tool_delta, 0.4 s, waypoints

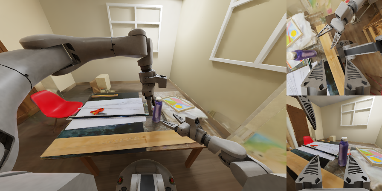R 182 454 441, -51 26 82, 85 0 53, 119. L 59 336 406, 17 98 -5, -27 0 -96, 89. Base. Head 0 30. Camera 725, 0 51 86, 100 0 0

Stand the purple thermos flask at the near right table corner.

R500500501498499500499 L500500500501500500501 B520497502
